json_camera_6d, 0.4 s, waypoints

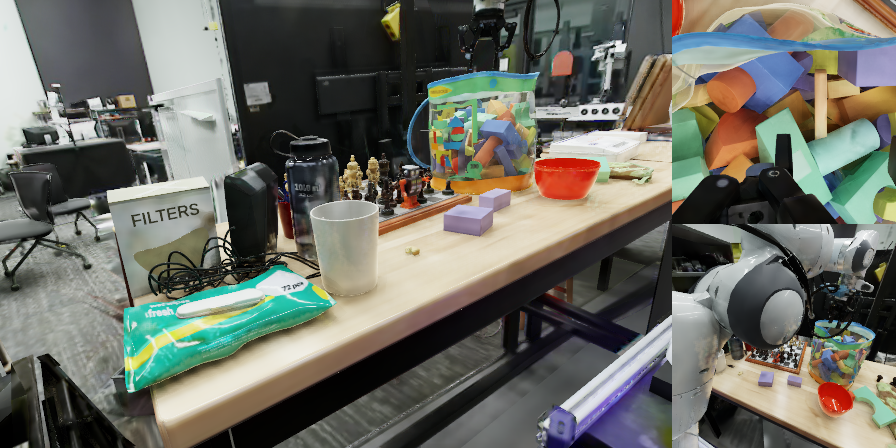R 379 -410 946, 0 97 26, -95 -8 30, 54. Camera 271, -8 -94 -32
{"arm": {"position": [0.379, -0.410, 0.946], "rotation": [-0.307, 0.249, -0.919, -0.952, -0.081, 0.296], "gripper": 0.054}}

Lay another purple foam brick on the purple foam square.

{"arm": {"position": [0.367, -0.410, 0.948], "rotation": [-0.302, 0.255, -0.919, -0.953, -0.079, 0.292], "gripper": 0.054}}
